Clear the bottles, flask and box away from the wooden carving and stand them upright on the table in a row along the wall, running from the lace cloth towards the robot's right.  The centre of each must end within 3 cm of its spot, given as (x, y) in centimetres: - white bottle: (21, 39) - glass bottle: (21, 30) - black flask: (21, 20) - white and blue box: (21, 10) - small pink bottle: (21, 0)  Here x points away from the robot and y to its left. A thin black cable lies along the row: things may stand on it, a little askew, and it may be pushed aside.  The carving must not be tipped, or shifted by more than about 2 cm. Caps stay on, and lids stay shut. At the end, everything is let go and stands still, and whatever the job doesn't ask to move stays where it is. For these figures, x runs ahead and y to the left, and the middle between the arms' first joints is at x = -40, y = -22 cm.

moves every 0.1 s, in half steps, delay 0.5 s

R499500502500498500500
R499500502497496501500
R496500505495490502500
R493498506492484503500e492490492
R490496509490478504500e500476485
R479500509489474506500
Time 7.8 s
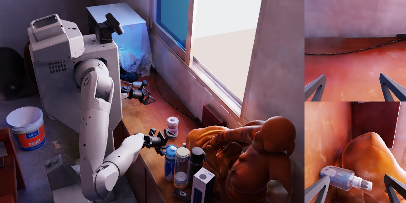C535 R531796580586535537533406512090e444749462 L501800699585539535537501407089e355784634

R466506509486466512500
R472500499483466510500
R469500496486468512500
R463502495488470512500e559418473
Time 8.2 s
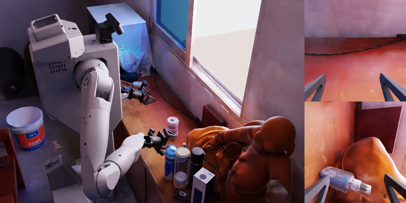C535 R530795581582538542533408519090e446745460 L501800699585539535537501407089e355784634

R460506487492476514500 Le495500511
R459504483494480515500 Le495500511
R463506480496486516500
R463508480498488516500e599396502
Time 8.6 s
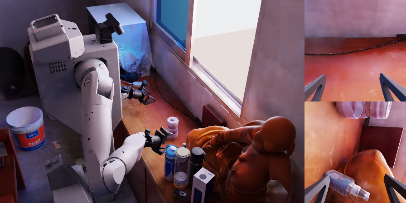C535 R524795582569548555534412534090e454734455 L501800699585539535537501407089e355784635

R465510479498492514500e613394515 L502500496
R470506479498494514500e619390526
R483496473499496513500e617386532
R485492470501498513500e601390534
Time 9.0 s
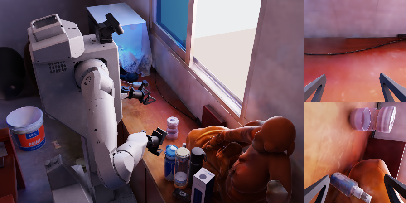C535 R517795580555556562536417543090e466718451 L500800699585539535537501407089e355784636

R472498458502502520500e587390534
R473498452503506523500e570394534
R479492446506510526500e556394532
R481490442508514527500e543400531
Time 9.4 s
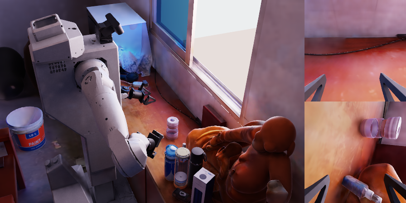C535 R511797577547561564542421544090e479703452 L501800699585539534537501407089e355784636

R491488440511518526500e531410528
R495490444511520526500
R501490446511522524500
R503492447512522522500
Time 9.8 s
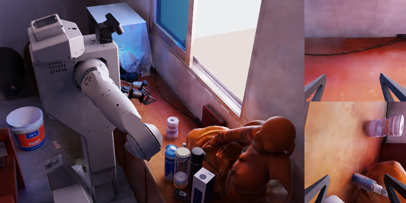C535 R505797570540565564554426541090e492687457 L501800699585539535537501407089e355784636

R509492447513520521500
R513492449512520518500
R518490451512520518500
R518490451512520518500
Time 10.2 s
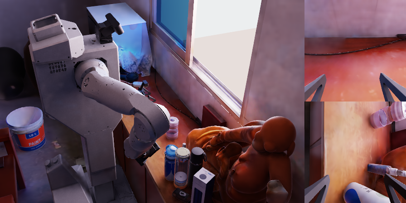C535 R500796558535568564573437526090e498670462 L501800699585539534537501407089e355784636

R525490452513520516500 L502500496
R526490453513520516500 L503502493500504500500
R528488453513520516500 L507502477500510500500
R529488451513520516500 L509502469500514500500
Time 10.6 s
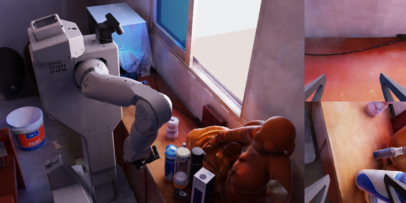C535 R500795547534568565586449509090e499661466 L501800699585539534537501407089e355784636

R533486451513518516500 L515504450500522500500
R538486451515518515500 L520506437500528500500
R544484451515518515500 L524508423500534500500
R545486449514516514500 L525508415500538500500
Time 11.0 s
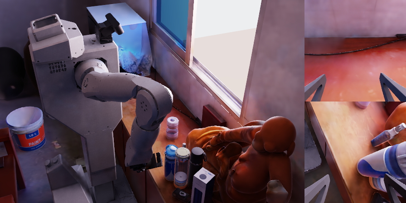C535 R503793537535567565592462490090e500654469 L501800698586539533536501407089e354784636

R543486453512514514500e481482494 L527506409501542498500
R543486455512514512500e471486486 L527504409501544498500
R546484467514514508500 L524506411503544499500
R545484475511510505500 L524504411503544497500
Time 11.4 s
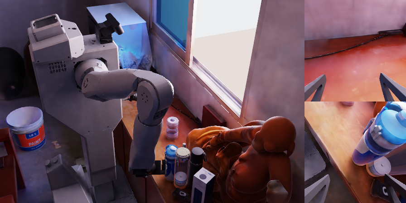C535 R509790527536565567593476474090e500648472 L504801686590539518520500402089e352784642

R533488477508506506500e473498482 L521504418501540498500
R530490476508506508500e460500472 L518504427501536498500
R540488478509508504500e455504468 L514502441503530497500
R544486484511508500500 L512502446503526499500
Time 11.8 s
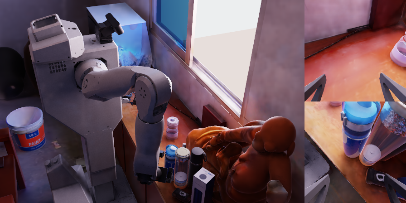C535 R516788517536564568592488462090e498644472 L509803665592539490489498401089e352784653

R532490490508504501500 L509500463501520498500
R521494491506502502500e465508475 L508500471501516498500
R513496495e453510467 L504500484501510498500
R515494500e450512464 L502500490500506500500
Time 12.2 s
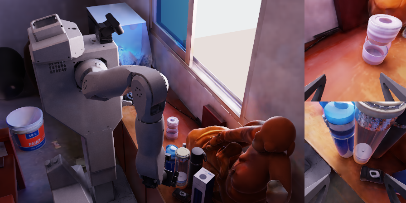C535 R521785512536562569590496457090e495643471 L512804648586537464462499407089e357785663

R517494507 L502500496
R514494508
R507498505
R503500503
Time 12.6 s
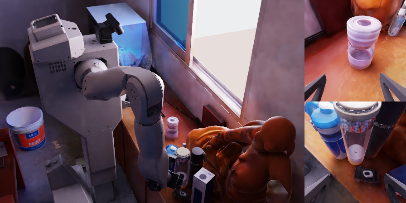C535 R526784509537561570589500454090e491643468 L514804639580537453450499413089e361786668

R503500503
hold
hold
hold
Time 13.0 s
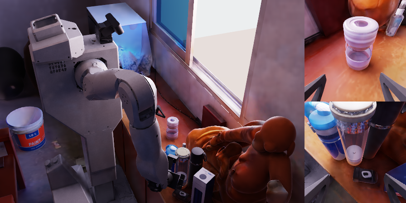C535 R527784509538560571588500453090e485645464 L514804639580537452449499414089e362786669

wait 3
R504502506503502499490 L503504497
R504502510504502500490 L507508494
R512508529508500497495e469536470 L520518484
R518514544511500494500e465552459 L531526474
R530518569515500491500e468574456 L542532461
R534520586517502490500 L552532459
R530514578514500493500 L555524462
R524510567508500497500 L556512465
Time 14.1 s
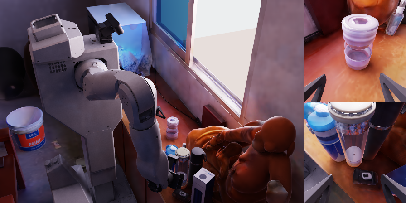C535 R528784510538559572588500453079e485647463 L514806638579538452448499415089e363787669

R519506549 L548500474
R517500542e492530488 L541496480
R511500526e489524489 L527496487
R512496518 L518500494
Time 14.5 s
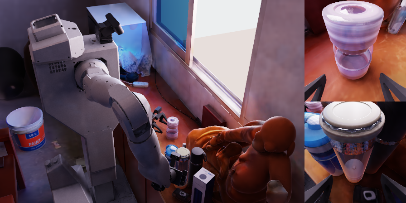C535 R534788522542550576588500452079e481658456 L522814630578538451447499415089e370790664

R505498513503500499460 L507498499501498498460
R500500506500500500460 L504500500501498498460
R499500502500500500460 L503500499500500500460
R499500502500500500460 L500500500500500500460
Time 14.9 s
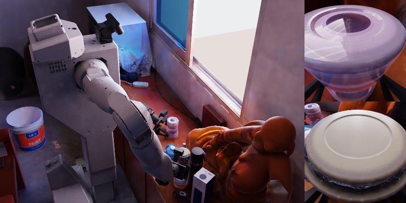C535 R537789531542549577588500452079e481665454 L530814624579537451447499415089e378792660

R497494501500500500460 L500494500500500500460
R498490499 L497490501500498500460
R496474498 L497474503
R495458496 L494458504
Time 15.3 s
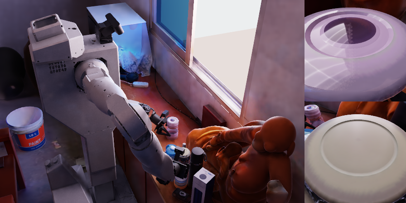C535 R538789532542548577588500452068e480666453 L532814624579537451448500415073e380793660

R499444497 L495444507
R503438497504498495490e474454504 L496442509
R505452498504498495490e474470500 L498458510
R510464502502500494490 L500472511
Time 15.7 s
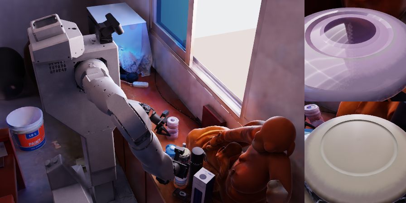C535 R538789532542549576587501451068e479665454 L531814624579538452448499415073e380793660

R510476506 L502484512
R504484506 L504488510
R505488504 L504490510
R507488505 L502490510
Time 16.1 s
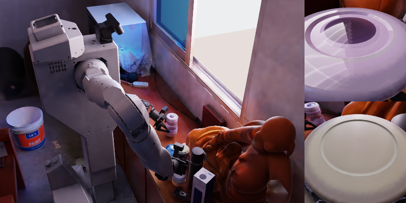C535 R536781530541550577588502452068e477658455 L530806623579538452448499415073e379793660

R505490504 L502490510
R505490504 L504490510
R505490504 L503492508
R503492503 L501494503
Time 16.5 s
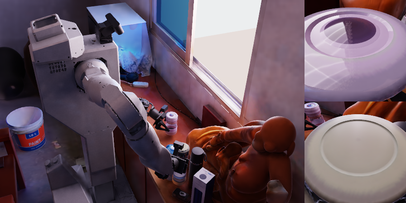C535 R536779530541550577588501452068e475656455 L530805623579538452448499415073e379792660

R504496502 L501496503
hold
hold
hold
hold
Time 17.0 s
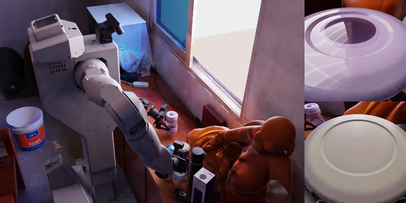C535 R537778531541549577588500452068e475656455 L530804624579538452449499414073e379792660

R494500498500500500504 L500500504500500500504
R487500495 L501500509500498500500
R463500489 L504500528500492500500
R442500482 L506500544500486500500
R413502485e472476499 L508498568500480500500
R395502491e466476499 L508500579500476500500
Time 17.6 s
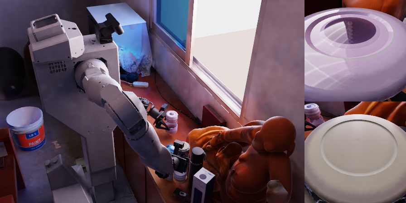C535 R537778531542548577588500452068e475655455 L530803625580537452449500414073e379792660

R394496521 L509500593500470500500
R403490544 L508500599499468502500
R413492572 L510500602499468502500
R417500589e491532485 L511498602498468499500
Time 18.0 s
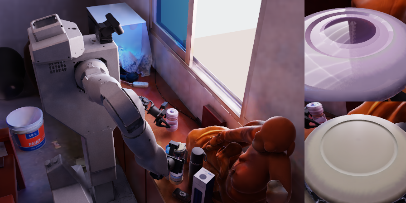C535 R530778528543548577587500451068e473653455 L531803632583537458454500411073e378792660

R440500612e500556480 L511498602498470499500
R460498626504496500500 L511502602499472502500
R483496628506498500500 L515502604499474502500
R490498622 L521498606500476500500
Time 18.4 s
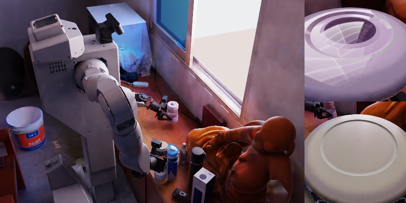C535 R510778532543549576587499451068e469651455 L533803652590537476474500403073e376792657

R505498613 L526496600500480500500
R514496608 L528498594500484500500
R518496601 L528504583500488500500
R522494598503496499500 L526508578500492500500
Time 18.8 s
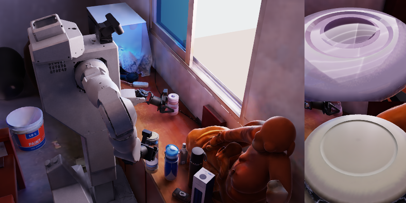C535 R500778552543549576587499451068e470660452 L535803674593538495495500400073e379793654

R523492594503494499500 L522516561500494500500
R524492593504494500500 L520522550
R526494587 L514530530
R525494584 L508534516
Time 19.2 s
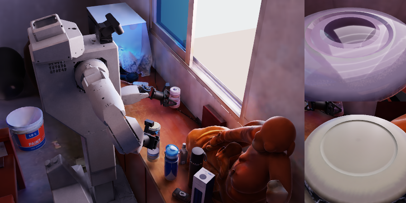C535 R503779572543549576587500451068e476679450 L539804694592538507508500400073e386794656

R524492584 L503532508
R523490585503496499500 L503528503
R523492585503494499500 L504516502
R524492584502494496500 L504508500
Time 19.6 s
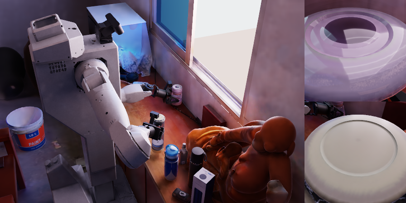C535 R510779589541549577588500452068e482698453 L543807706592538511513499401073e391794660

R524492584 L503506499
R524492584e524590558 L501504498
R521494580503496499500e521584559 L501504498
R512502574504494502500 L501504498
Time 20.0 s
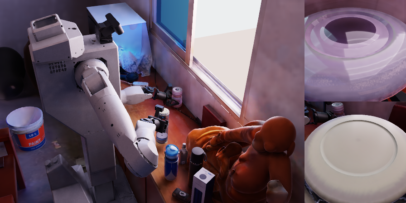C535 R516779603541549577588501453068e489716459 L543813708592538512513499401073e392794661

R505514565499494502500 L501504498
R512510559 L501504498
R512514548
R505524539503496497500
